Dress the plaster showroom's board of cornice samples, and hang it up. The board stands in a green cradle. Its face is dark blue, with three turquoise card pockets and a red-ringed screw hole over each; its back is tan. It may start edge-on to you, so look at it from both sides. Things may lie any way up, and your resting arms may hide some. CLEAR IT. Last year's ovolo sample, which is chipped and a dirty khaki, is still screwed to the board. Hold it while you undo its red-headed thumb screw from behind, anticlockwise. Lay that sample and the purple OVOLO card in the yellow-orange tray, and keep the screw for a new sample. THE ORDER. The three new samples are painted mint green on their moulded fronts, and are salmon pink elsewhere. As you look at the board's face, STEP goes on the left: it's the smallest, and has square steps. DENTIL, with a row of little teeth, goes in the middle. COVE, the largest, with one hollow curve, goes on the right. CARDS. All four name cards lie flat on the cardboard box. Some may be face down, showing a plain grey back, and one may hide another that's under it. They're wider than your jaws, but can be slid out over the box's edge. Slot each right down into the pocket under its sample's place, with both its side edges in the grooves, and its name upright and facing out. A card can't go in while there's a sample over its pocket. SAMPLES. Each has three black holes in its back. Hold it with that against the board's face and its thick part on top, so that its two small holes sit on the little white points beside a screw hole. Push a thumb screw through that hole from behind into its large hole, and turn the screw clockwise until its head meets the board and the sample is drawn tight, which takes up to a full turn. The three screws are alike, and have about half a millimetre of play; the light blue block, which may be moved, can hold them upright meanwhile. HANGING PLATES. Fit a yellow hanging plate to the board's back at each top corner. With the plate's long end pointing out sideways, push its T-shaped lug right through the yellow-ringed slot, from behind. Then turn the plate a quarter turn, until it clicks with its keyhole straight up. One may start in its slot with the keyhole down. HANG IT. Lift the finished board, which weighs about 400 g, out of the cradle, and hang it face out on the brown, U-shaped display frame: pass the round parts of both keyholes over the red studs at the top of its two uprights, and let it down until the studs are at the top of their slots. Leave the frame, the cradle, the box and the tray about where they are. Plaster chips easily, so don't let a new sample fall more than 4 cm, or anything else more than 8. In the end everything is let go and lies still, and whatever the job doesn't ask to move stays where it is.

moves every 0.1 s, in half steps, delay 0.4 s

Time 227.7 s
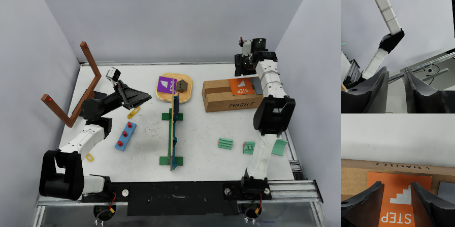C559 R582702433491578561599500514036 L476651363590474535486407466024

R509542485490508498500
R509542487490508498500
R508540489492508498500
R510534492494508499500
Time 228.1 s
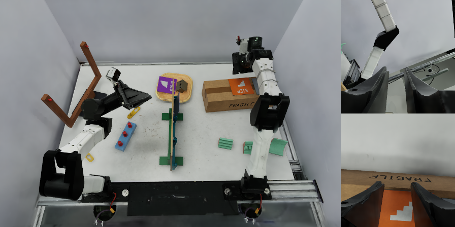C559 R581705437491579561599500514036 L476651363590474535486407466024

R509534483494508499500
R511528474494508499500
R512520458494508499500
R514500448498508498500
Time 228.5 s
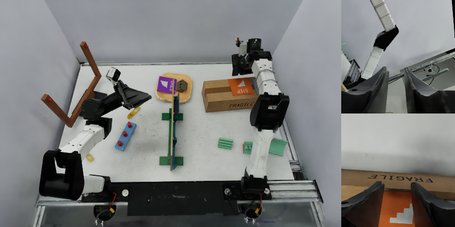C559 R581708437492580560599500513036 L476651363590474535486407466024

R516496428494508499500
R518502416488506498500
R521514410484506499500
R524514419488508498500
